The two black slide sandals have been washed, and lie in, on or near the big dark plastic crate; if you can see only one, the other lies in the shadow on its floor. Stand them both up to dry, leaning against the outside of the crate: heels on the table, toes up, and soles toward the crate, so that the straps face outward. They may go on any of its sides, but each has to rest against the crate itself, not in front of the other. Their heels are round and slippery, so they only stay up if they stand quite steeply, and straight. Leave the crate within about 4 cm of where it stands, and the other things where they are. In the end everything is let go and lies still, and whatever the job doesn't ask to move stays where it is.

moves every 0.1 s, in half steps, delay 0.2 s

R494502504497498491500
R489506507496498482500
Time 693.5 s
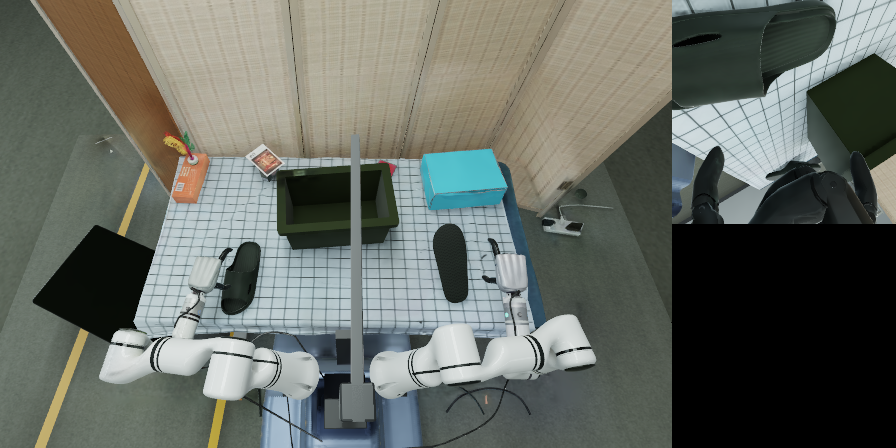C562 R612762356453564561504433574105e622705284 L411782358569565532505451587102e384711284

R483508513494496475500
R482512517490496467500
R480510521491494465492
R482510521490494467492
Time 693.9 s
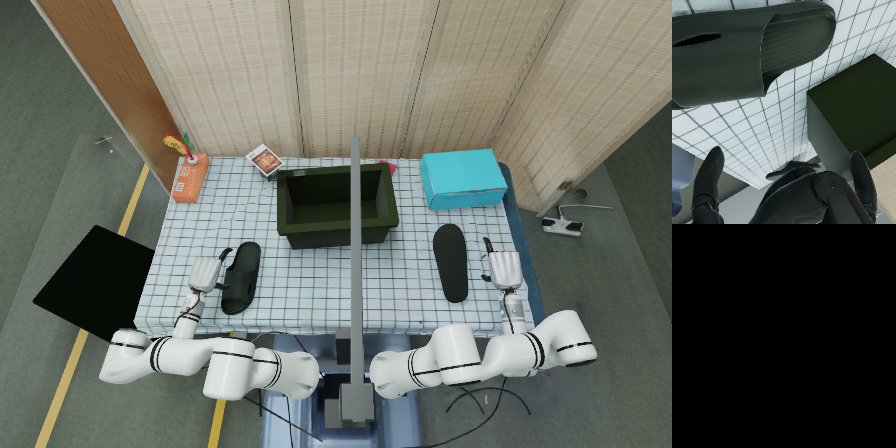C562 R610763358464574557492436577105e622703286 L411782358569565532505451587102e384711284

R485510527490494467493
R485510531490492467500
R485510531491492465494
R487510534491492465500
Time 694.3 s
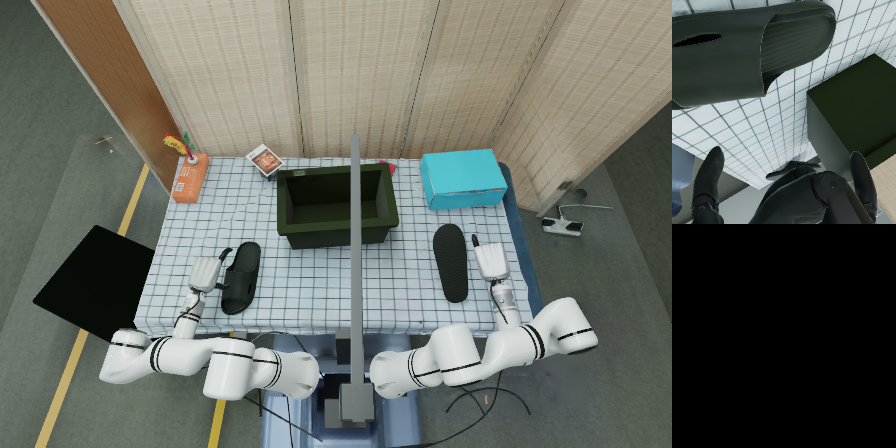C562 R607765363483584551473446580096e621698292 L411782358569565532505451587102e384711284

R485510533490492467494
R487510534488492466500
R484510530488494466494
R484508528491494465500
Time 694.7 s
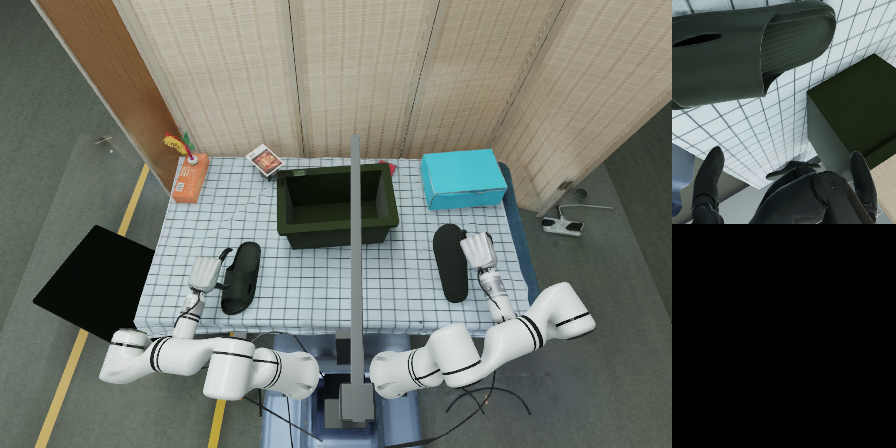C562 R604767370504590544456462581087e619694298 L411782358569565532505451587102e384711284

R482510521490494467495
R483510520491496465500
R480512516491496465494
R477514513489496469495
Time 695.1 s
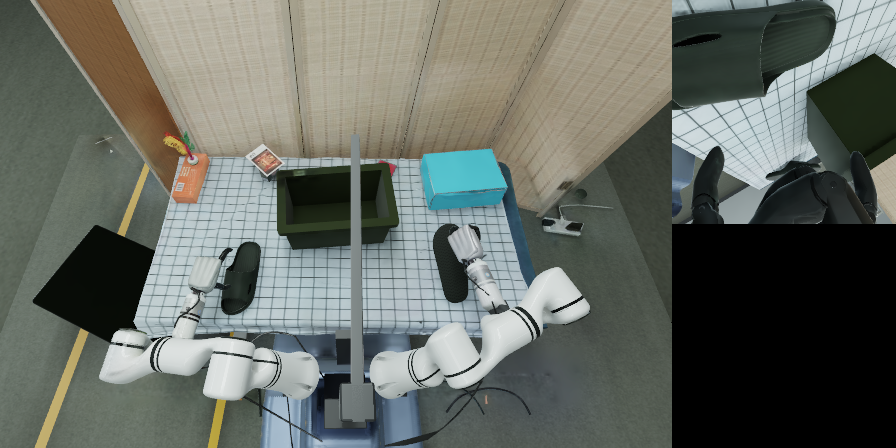C562 R601769375527588539445481581078e615690305 L411782358569565532505451587102e384711284

R475514511487498468494
R477514511488498466500
R477516513490498467494
R480516516490498467500
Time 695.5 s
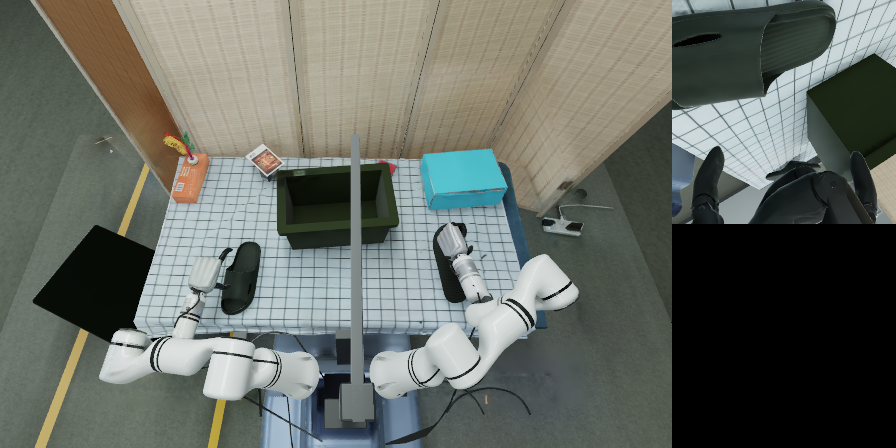C562 R598771378549581533441503580068e611689313 L411782358569565532505451587102e384711284

R480514523490496467495
R482514528490496467500
R484518535490494467500
R486518542490494467500
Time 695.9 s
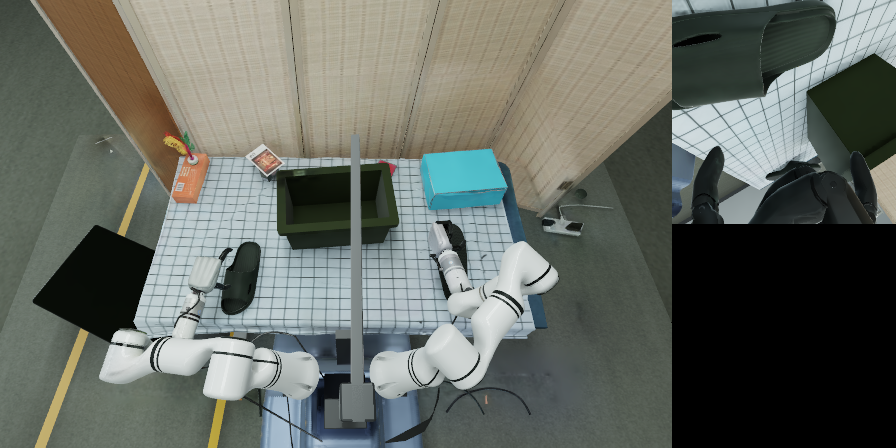C562 R594773383568567530442525578060e603691322 L411782358569565532505451587102e384711284

R491520546490492467500
R492520548490492467500
R492522548491492465500
R490524547491492465500
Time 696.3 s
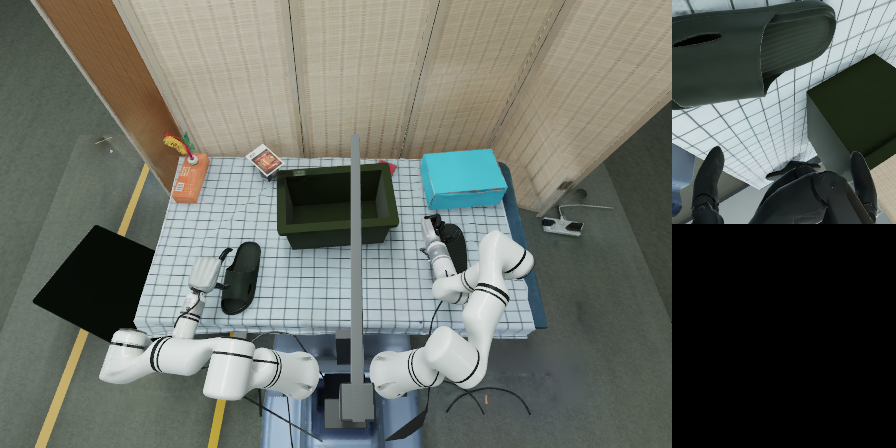C562 R593777392582550530447544573059e593693330 L411782358569565532505451587102e384711284

R491530539491492465500
R491530535491494465500
R487534521491496465500
R486534510491498465500
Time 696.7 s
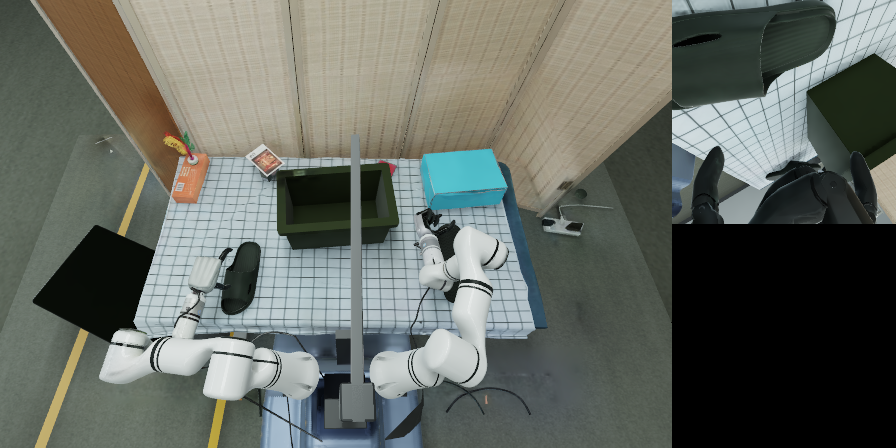C562 R592781402591528532458561567059e581697336 L411782358569565532505451587102e384711284

R484540492491500465500
R480538483491502465500
R479536470489504469500
R480530466492504474500
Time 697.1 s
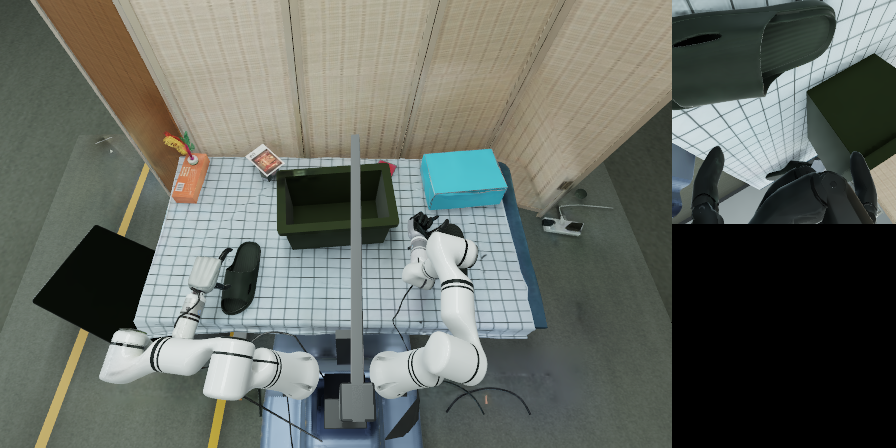C562 R589788403594504533475575562059e568706339 L411782358569565532505451587102e384711284

R485524470494504479500
R487518475495504484500
R490512480497502489500
R491510484499502491500
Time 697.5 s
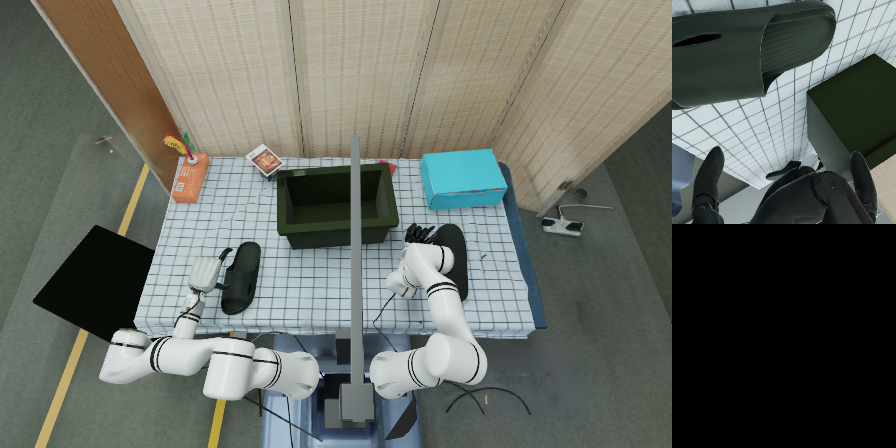C562 R585793397595489531491581558059e558715338 L411782358569565532505451587102e384711284

R494508487497502491500
R494508487498502493500
R494508487498502493500
R491508489498500493500
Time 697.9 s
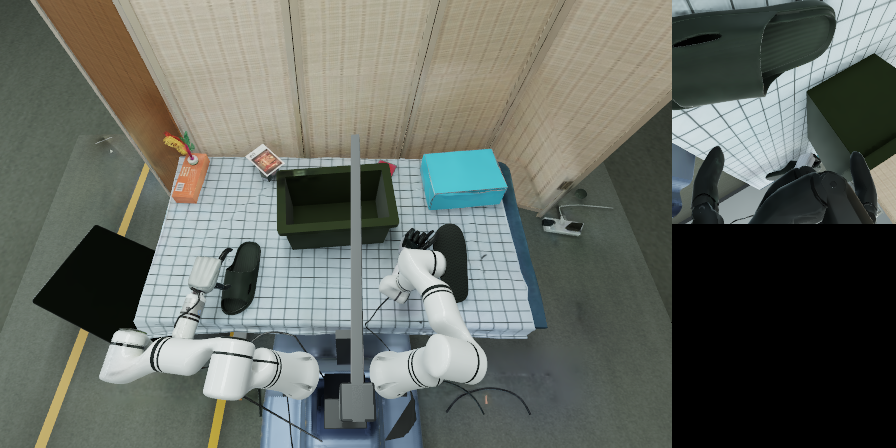C562 R584795394594482529498583556059e554719336 L411782358569565532505451587102e384711284

R493506489497500495500
R496504494
hold
hold
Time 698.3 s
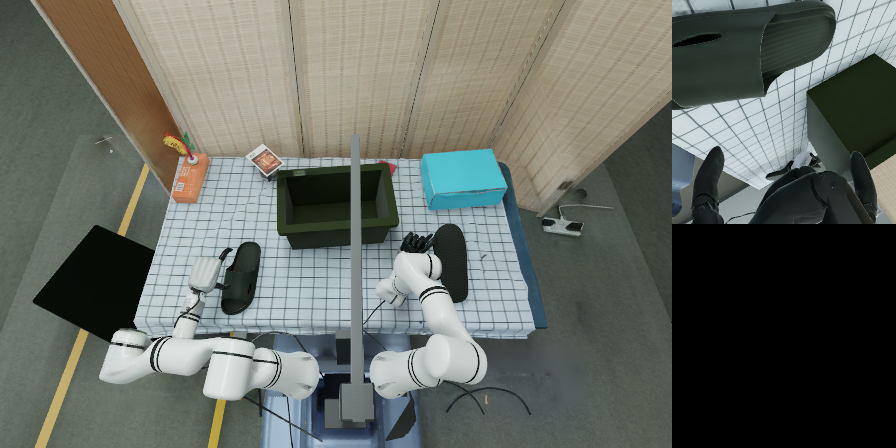C562 R583797392593479529502584555059e552721335 L411782358569565532505451587102e384711284

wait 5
R506498502
R511498504
R513498504
R514498503
R514498503
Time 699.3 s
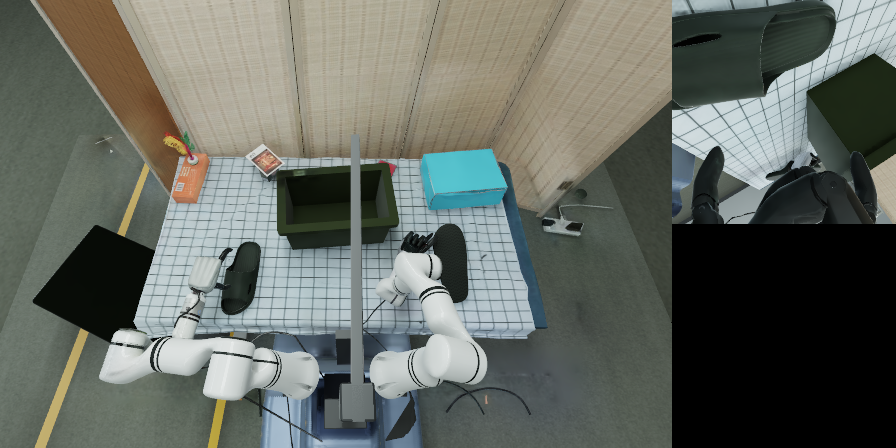C562 R583796393593479529502584555059e552721335 L411782358569565532505451587102e384711284

R514498503
R514500503
R516500503
R516500503
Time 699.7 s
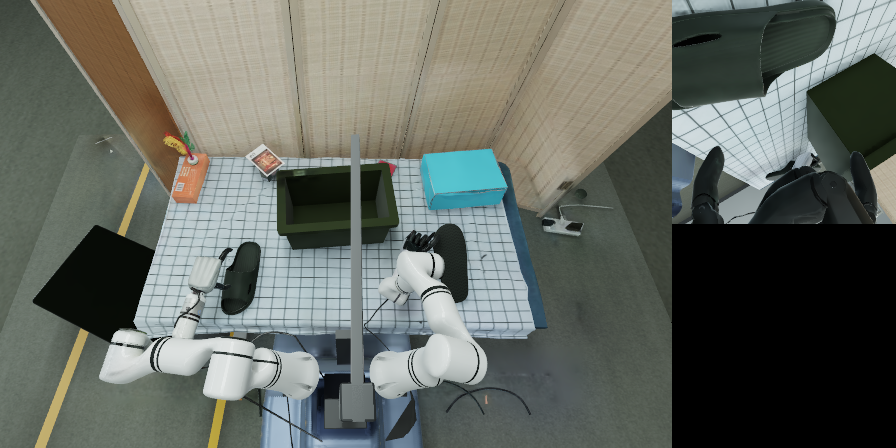C562 R585796393593479529502584555059e554720336 L411782358569565532505451587102e384711284

R513498504
R515498505
R514498503
R509500499
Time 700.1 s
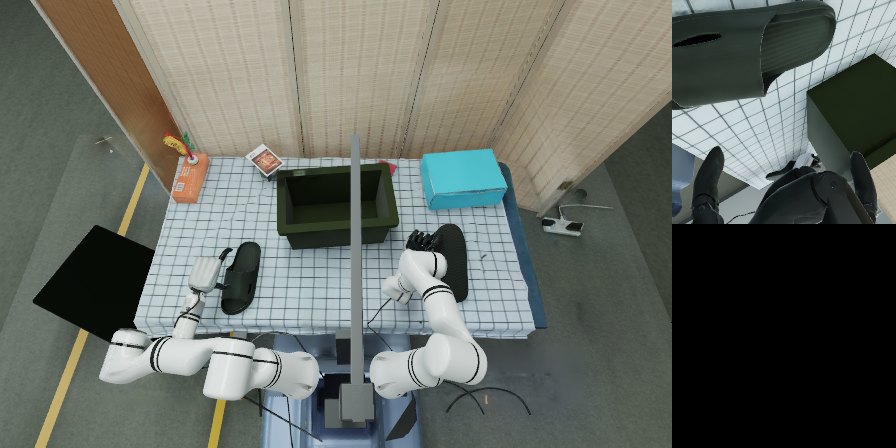C562 R588796394593479529502584555059e555720336 L411782358569565532505451587102e384711284

R504502499
R504502501
hold
hold
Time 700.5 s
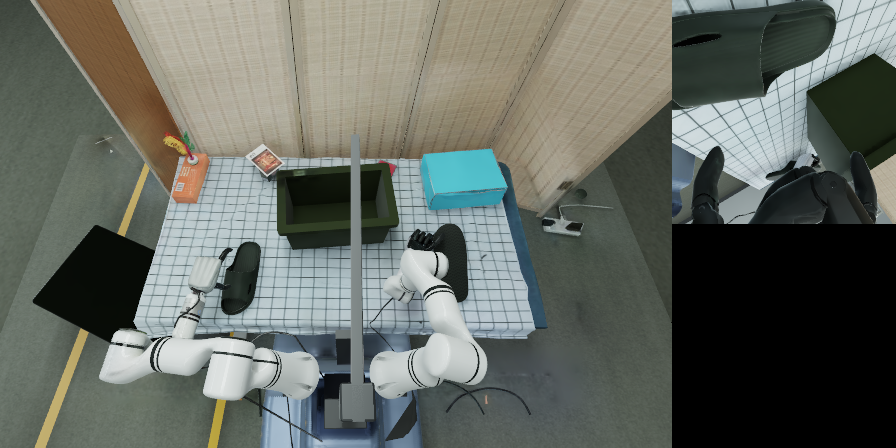C562 R589796394593479529502584555058e556720336 L411782358569565532505451587102e384711284

hold
R502500501500500500460
R500500500500500500460
R500500500500500500474
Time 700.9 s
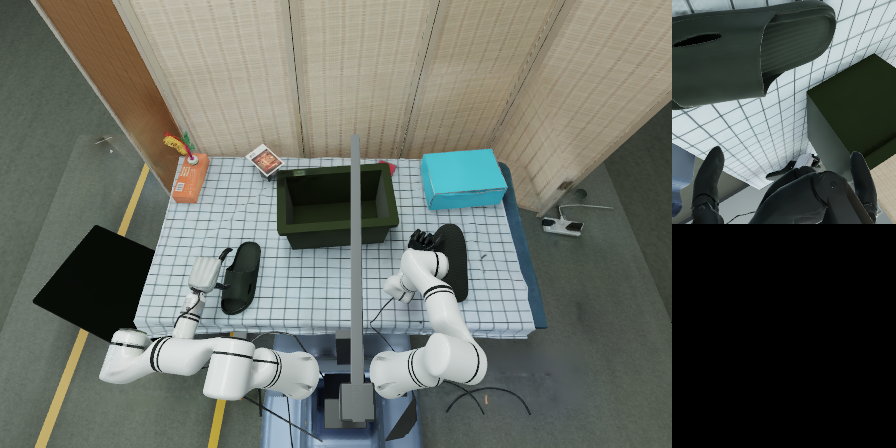C562 R589796394593479529502584555044e556720336 L411782358569565532505451587102e384711284

R500500500500500500486
R500500500500500500487
R500500500500500500488
R500500500500500500488
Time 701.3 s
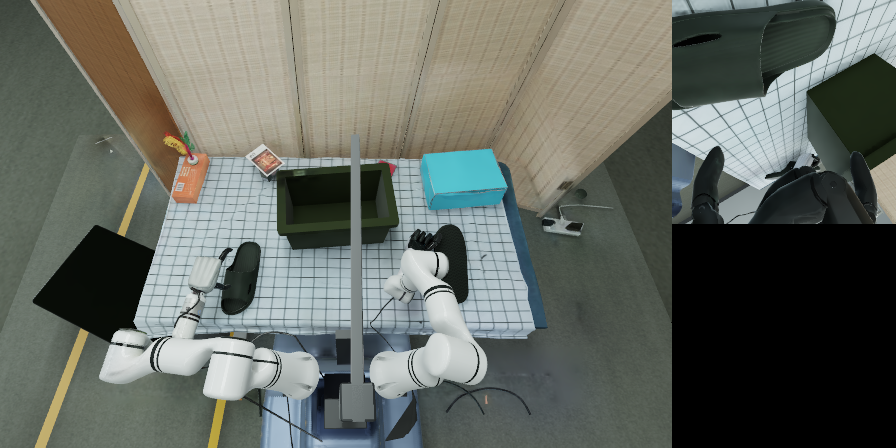C562 R589796395593479529502584555018e557719336 L411782358569565532505451587102e384711284

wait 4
R501496498499498508490
R501490498499494516490
R502484501496490526490
R501482503494486532490
R503482503494486532490
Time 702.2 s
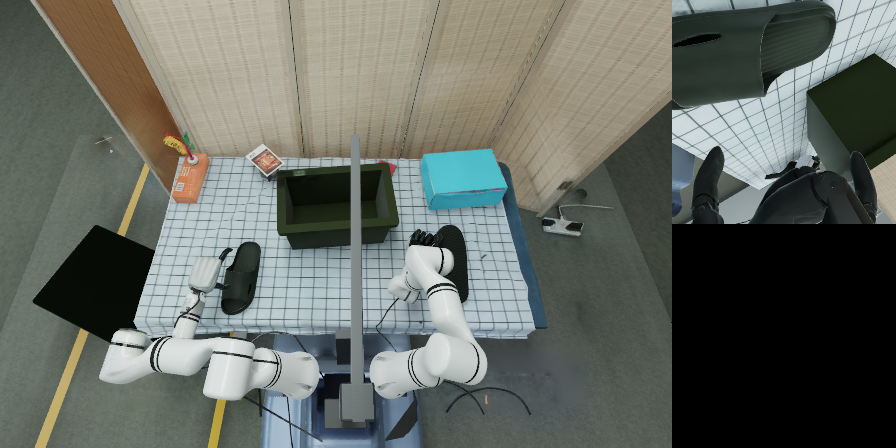C562 R589795394594488532492584554017e560714337 L411782358569565532505451587102e384711284

R504486501494486532490
R504490501491486533490
R504492499489488532490
R505492497491490533490
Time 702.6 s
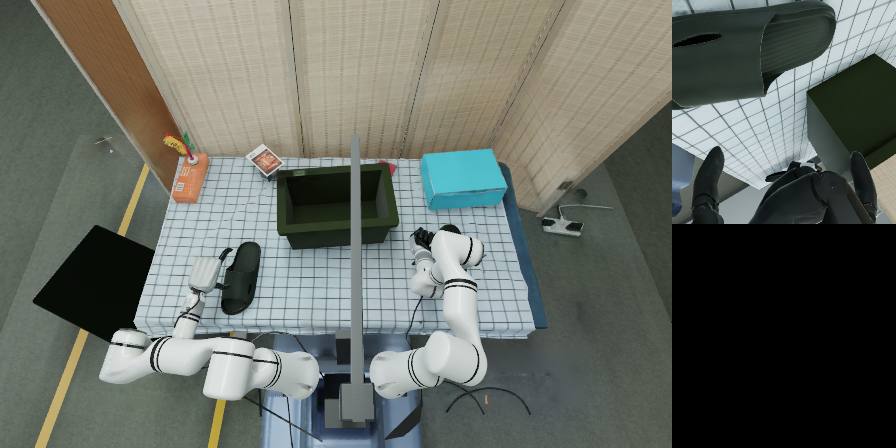C562 R590793393590514540467582547017e574701338 L411782358569565532505451587102e384711284

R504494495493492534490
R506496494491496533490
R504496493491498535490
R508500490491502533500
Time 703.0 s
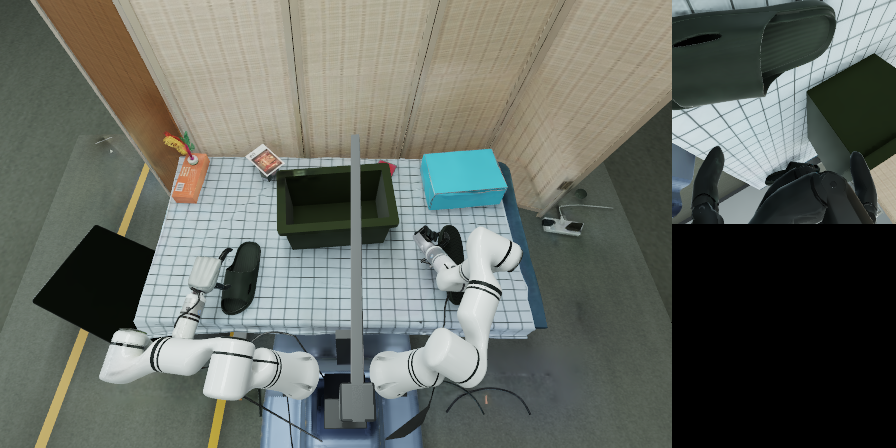C562 R591791393582539543444572541011e590691332 L411782358569565532505451587102e384711284

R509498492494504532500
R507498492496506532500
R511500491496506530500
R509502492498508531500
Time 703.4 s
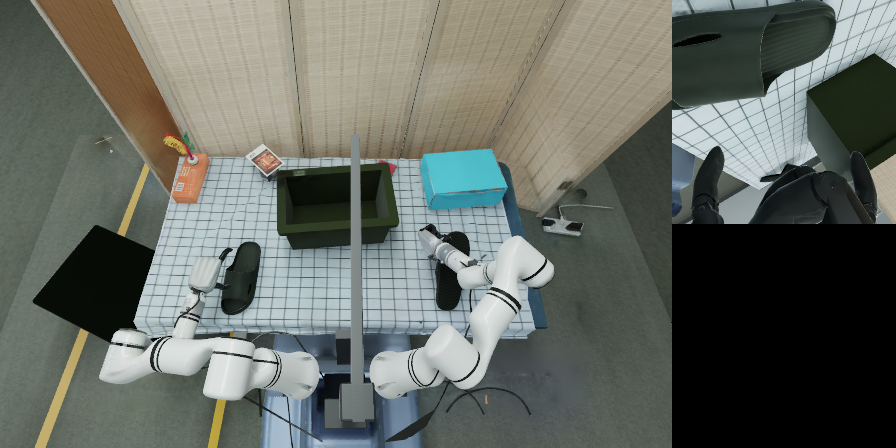C562 R592791391569562536428557540000e603688322 L411782358569565532505451587102e384711284

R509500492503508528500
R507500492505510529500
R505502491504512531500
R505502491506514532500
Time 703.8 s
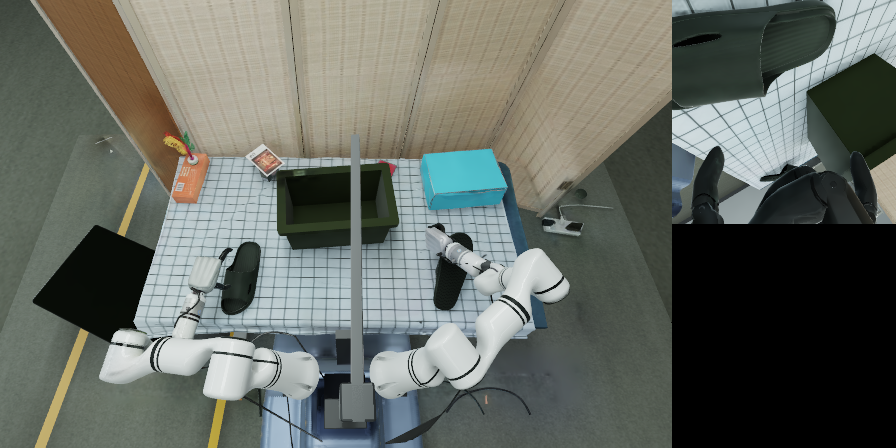C562 R595792389555578531420538546000e609691315 L411782358569565532505451587102e384711284

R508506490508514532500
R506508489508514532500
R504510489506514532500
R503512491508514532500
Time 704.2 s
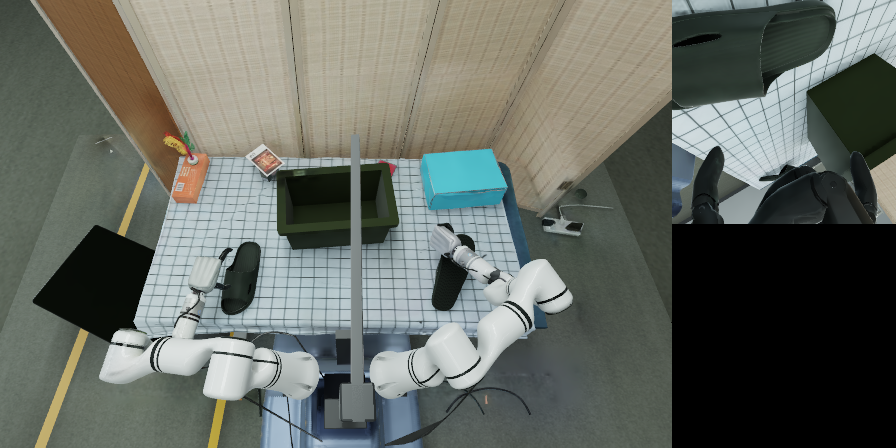C562 R596792388538588530419516556000e613697311 L411782358569565532505451587102e384711284

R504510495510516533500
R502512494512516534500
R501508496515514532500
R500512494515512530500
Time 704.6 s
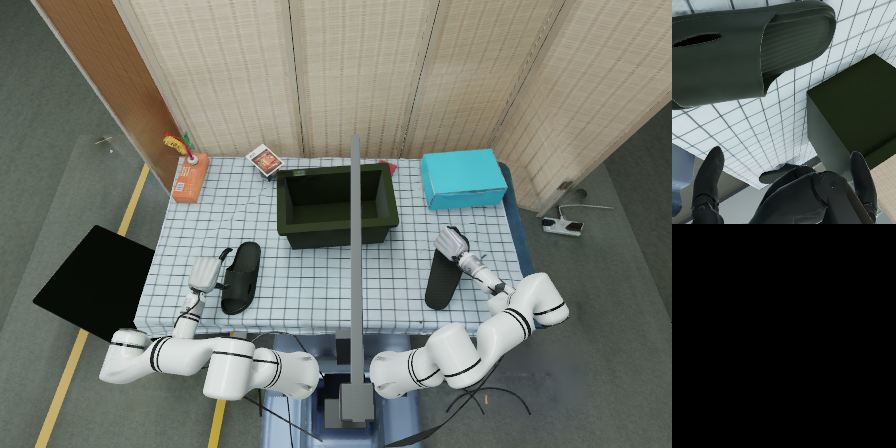C562 R598795386519593532425493565000e614707306 L411782358569565532505451587102e384711284

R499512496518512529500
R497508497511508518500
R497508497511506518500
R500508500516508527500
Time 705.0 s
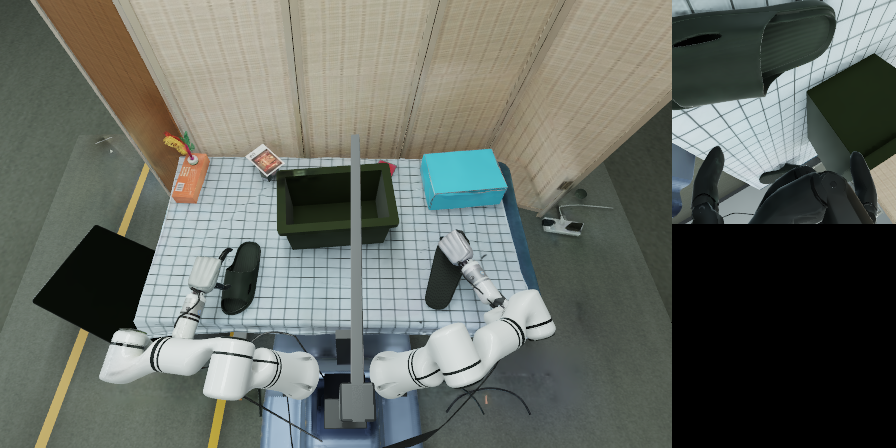C562 R598797385503592540435472570001e613720301 L411782358569565532505451587102e384711284

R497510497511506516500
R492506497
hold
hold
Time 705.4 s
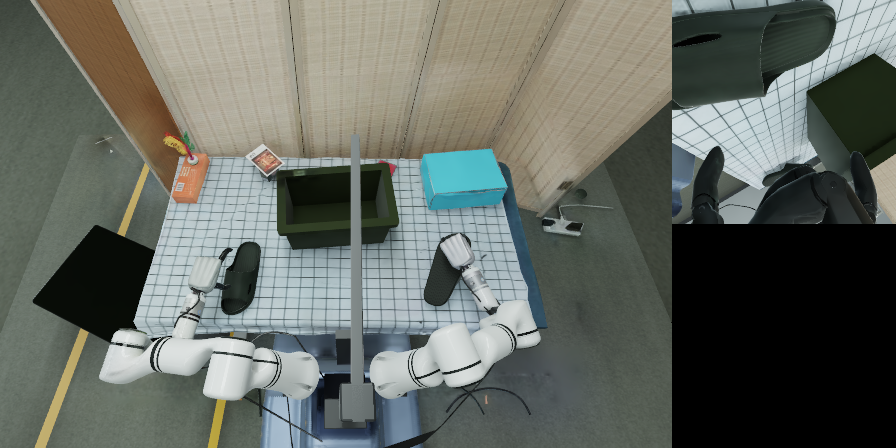C562 R598799385494588547442458570001e609729298 L411782358569565532505451587102e384711284

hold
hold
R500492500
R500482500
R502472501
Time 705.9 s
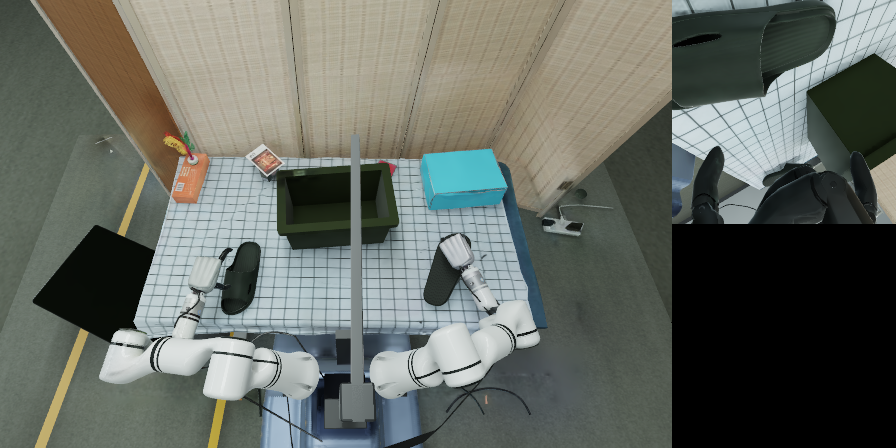C562 R598798385494588547442458570001e610729298 L411782358569565532505451587102e384711284

R504468501
R499464491499512508500
R495464484497522514500
R492466480494526519500
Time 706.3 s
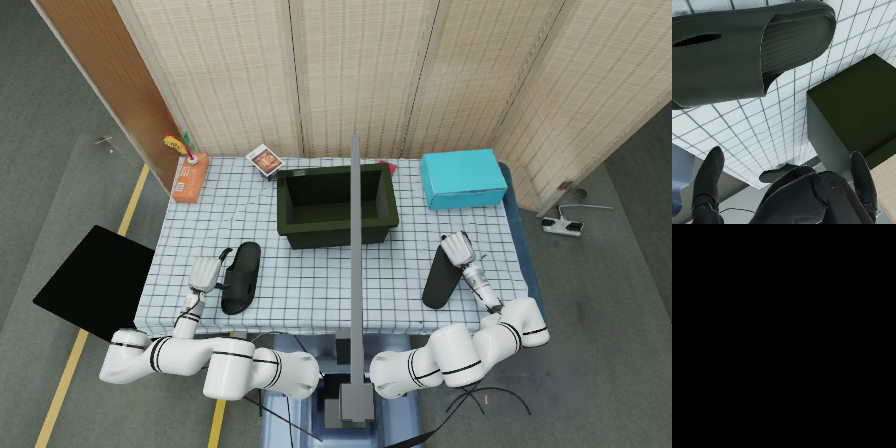C562 R597793384494588548443457571001e613724298 L411782358569565532505451587102e384711284

R496462482492530523500
R497466482492532523514
R499470483491532522507
R501478485488530523509
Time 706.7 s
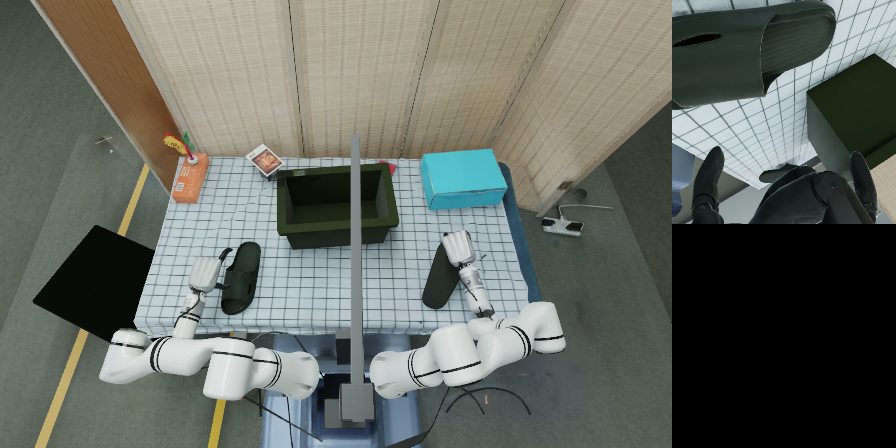C562 R595785380491588546464454581001e617717293 L411782358569565532505451587102e384711284

R502480488489530521511
R503486491489532521518
R504488493489532521515
R506494496487532521519
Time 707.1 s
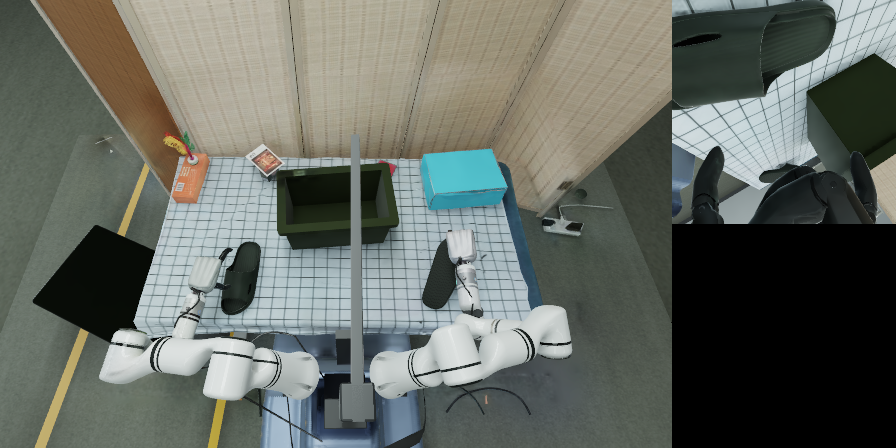C562 R594780377487590541490457590011e619714291 L411782358569565532505451587102e384711284

R501496498487532521515
R500500500487532519520
R502502501485532518516
R503504499485532518520
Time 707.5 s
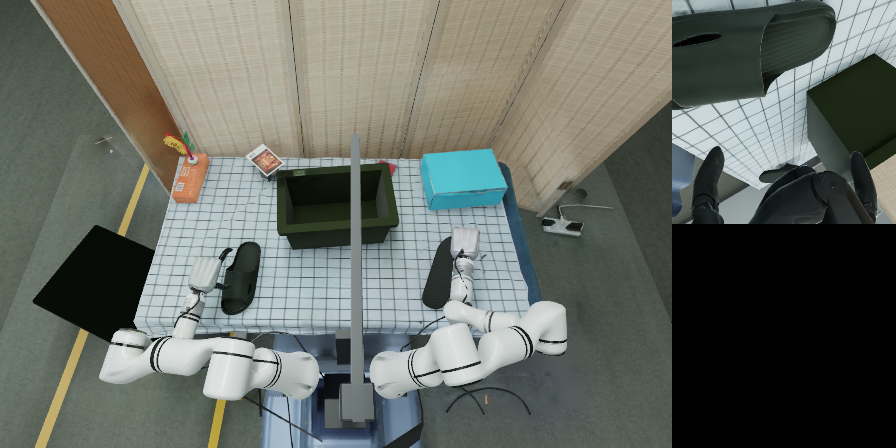C562 R596779377484592536517466593032e617716294 L411782358569565532505451587102e384711284

R501504498485532518515
R499506497484532516520
R497504497484532516516
R497504495485534514520
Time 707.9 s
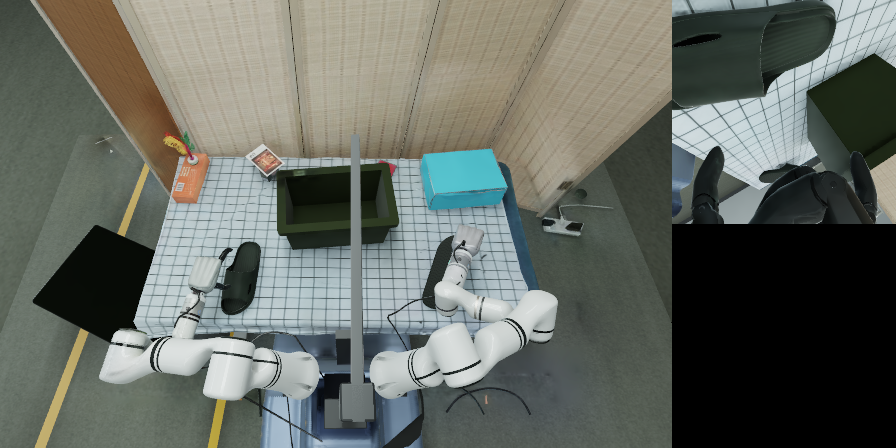C562 R597779376480593531543480588054e614718302 L411782358569565532505451587102e384711284

R496502492485534512515
R493502489485532512520
R494502487485532512515
R491500484484534509517
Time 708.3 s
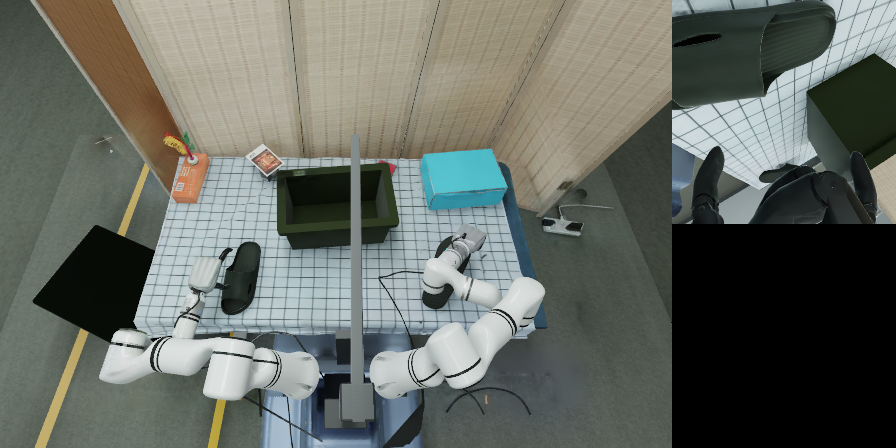C562 R597780375478594526564494576077e607720311 L411782358569565532505451587102e384711284

R489500484485536508513
R485502482487536506507
R486502478488536504500
R485504476491534501500
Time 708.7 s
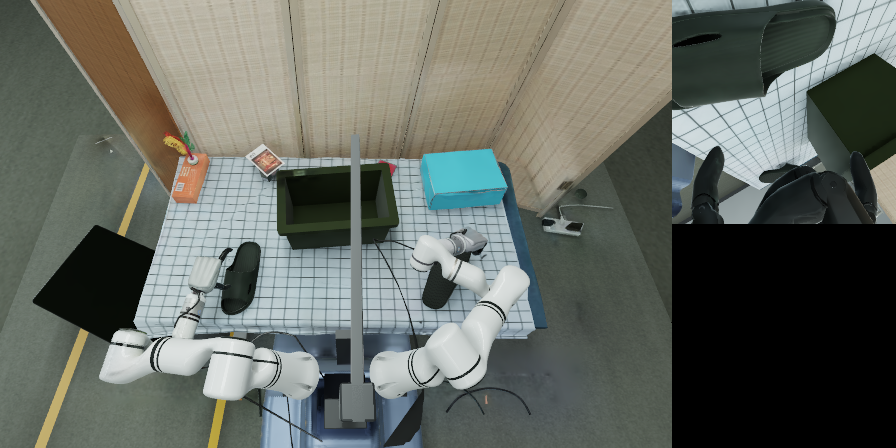C562 R596780372479595522582506557095e599721319 L411782358569565532505451587102e384711284

R485506476494536500500
R483512475496536499500e454496531
R481516475499536496500e456488532
R483520469501534492500
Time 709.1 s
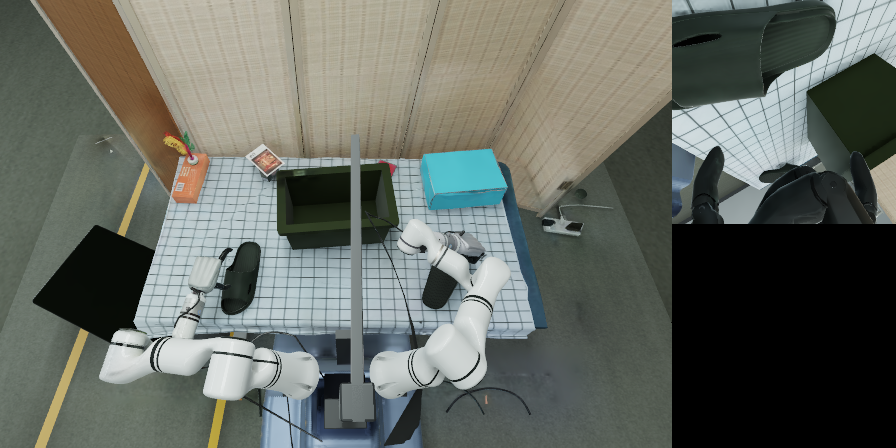C562 R594781367484596522594509532095e590723326 L411782358569565532505451587102e384711284

R483524469503534491500
R484526467505532491500
R481530468509530491500
R482532466514528490500
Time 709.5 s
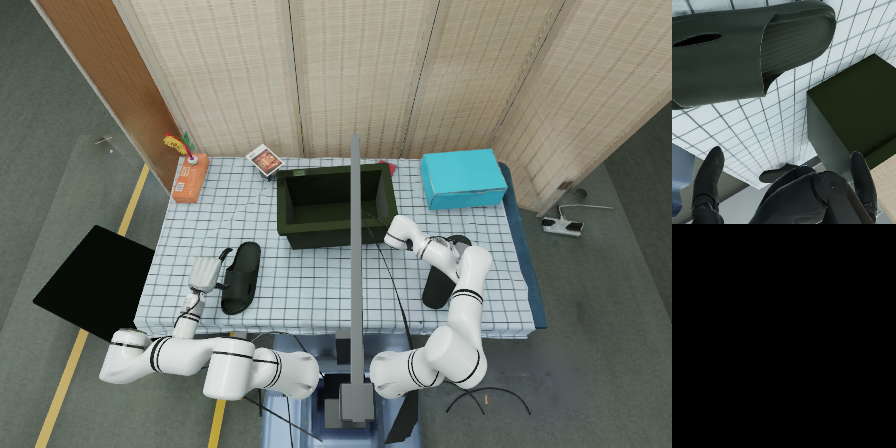C562 R591786361496596529600503504095e581720331 L411782358569565532505451587102e384711284

R482532466516528489500
R484532465518526489500
R482532466521524488500
R488518479510514495500
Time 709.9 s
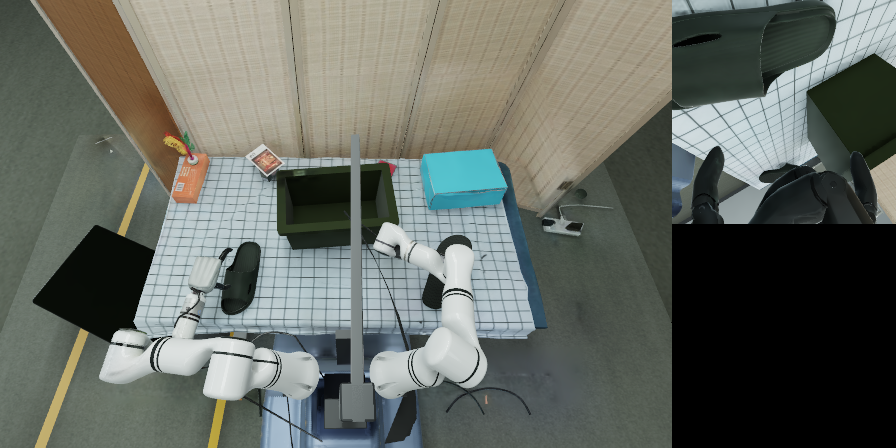C562 R588793355511591541598496481095e574723333 L411782358569565532505451587102e384711284

R489516484509510497500
R491518484517514493500e483504501
R487522477515512494500e480504502
R489510488507506498500
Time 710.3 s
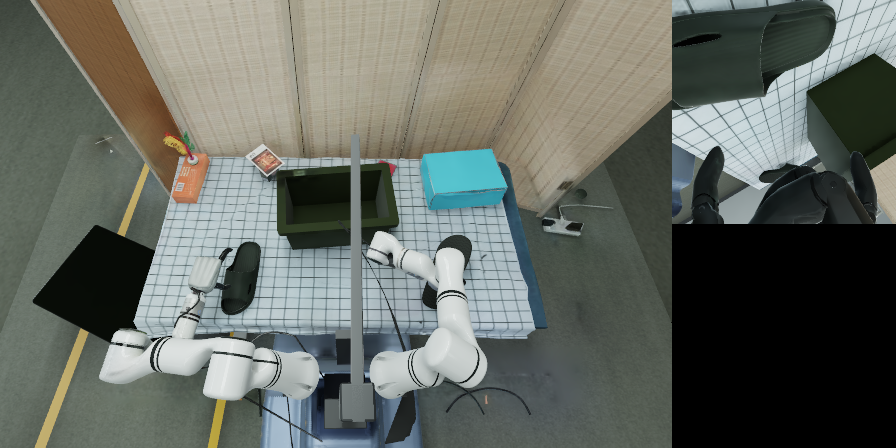C562 R586797351522584549594494468095e569726332 L411782358569565532505451587102e384711284

R491510491504504499500
R494510494509506497500
R492510491509506499500e488494504
R495510490509506499500e489488509
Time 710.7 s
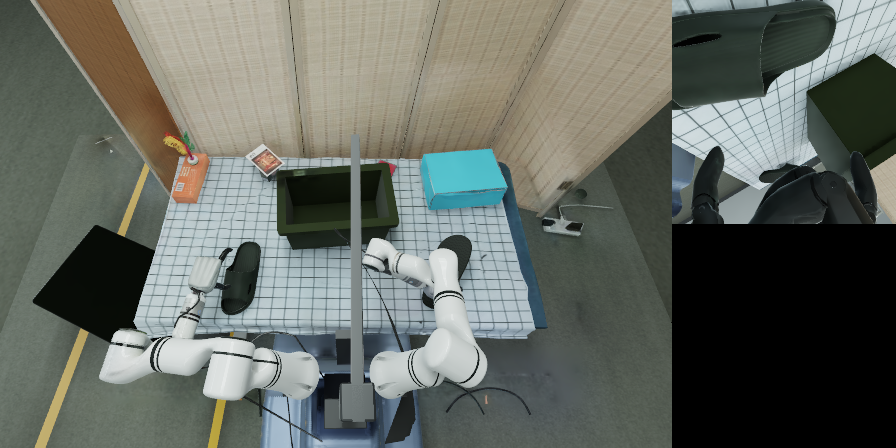C562 R584800348527580554592494462095e567727332 L411782358569565532505451587102e384711284

R492508491509506499500
R492510491509506499500
R494508494
R496504499e489488507
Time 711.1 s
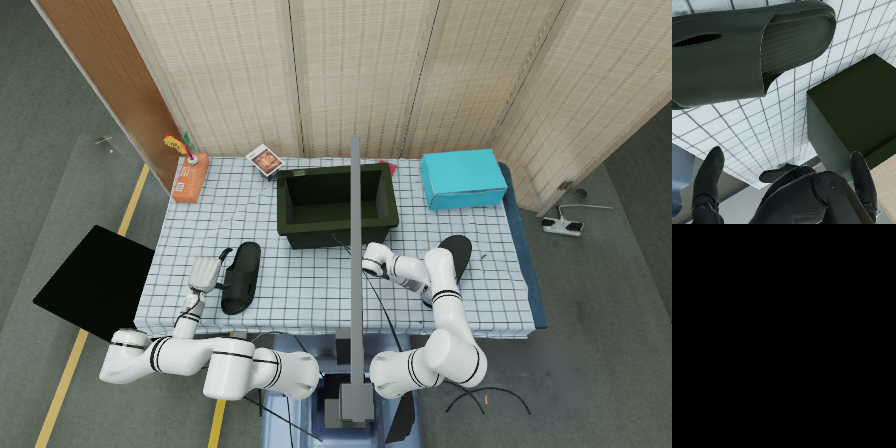C562 R583802346532575558590496456095e565727332 L411782358569565532505451587102e384711284

Re491486509
hold
hold
hold
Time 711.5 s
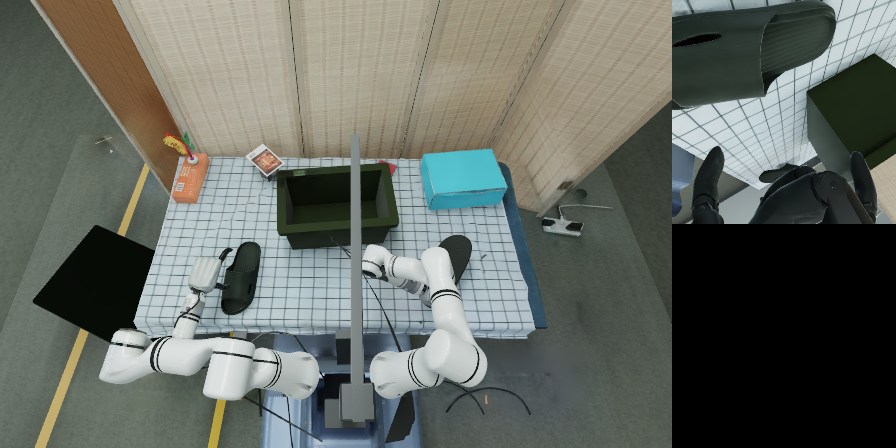C562 R582803345532575558590496456095e564726333 L411782358569565532505451587102e384711284

hold
hold
R501504503
R502510507
R502510507
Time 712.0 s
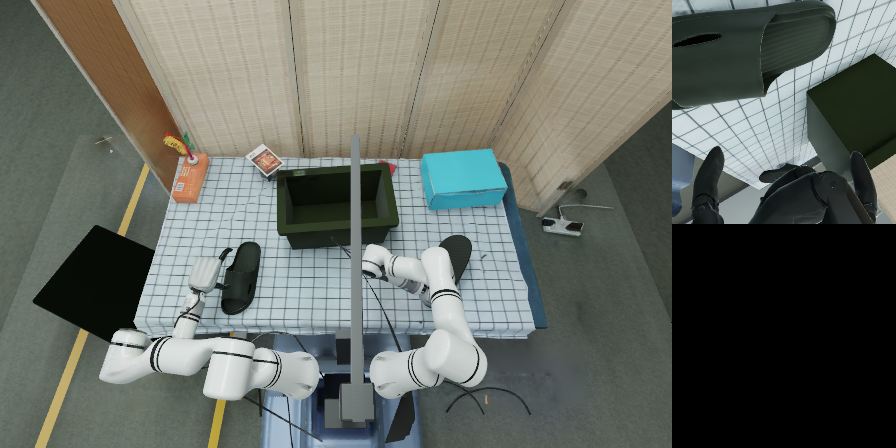C562 R582803345532574558589496456095e564726333 L411782358569565532505451587102e384711284

R502510507e483488507
R502512507500500500500e480486508
R502510507
R503510505
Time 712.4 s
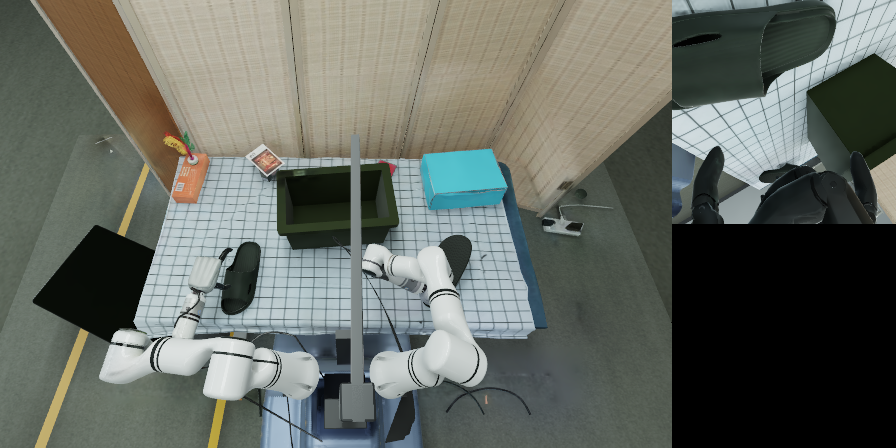C562 R583805347532574558589496455095e562725334 L411782358569565532505451587102e384711284

R503512505
R502510507
R502510507502500501500e482496503
R502512507e480496502
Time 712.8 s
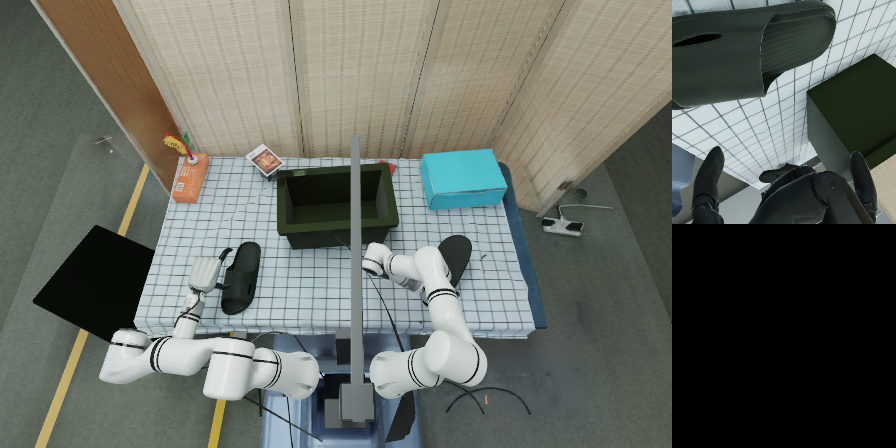C562 R584807348533574558589496455095e560725334 L411782358569565532505451587102e384711284

R500510506
R502510507
R502514507
R502512507
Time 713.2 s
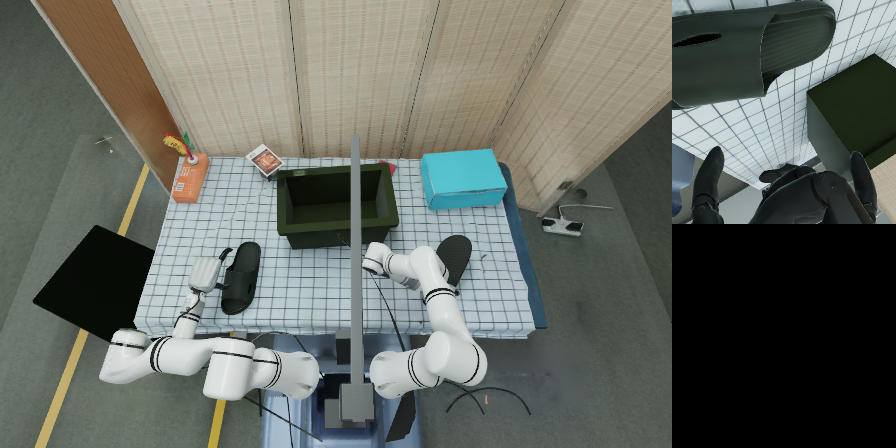C562 R585808350533574559589497455095e558724334 L411782358569565532505451587102e384711284

R499506502
hold
hold
hold
